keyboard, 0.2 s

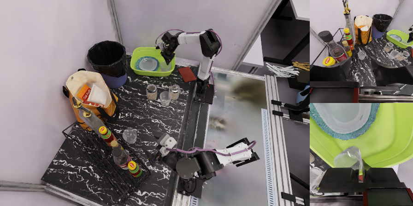R 99 891 914, -33 93 14, 52 5 85, 6. L -20 628 183, -75 9 65, 65 -1 76, 69. Camera 972, 0 86 52, 100 0 0

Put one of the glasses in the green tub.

R> a1 z22
